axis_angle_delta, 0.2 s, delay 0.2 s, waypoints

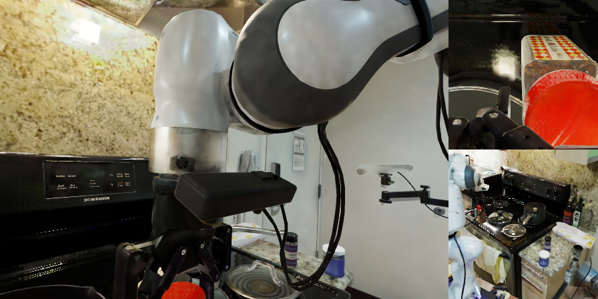R 501 309 170, 0 0 -100, 27 96 0, 78. Camera 343 525 360, 46 -89 3, -89 -46 5

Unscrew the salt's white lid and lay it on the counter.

position: -0.1 -0.3 0.4; rotation: 0.44 -0.30 -0.84 0.7
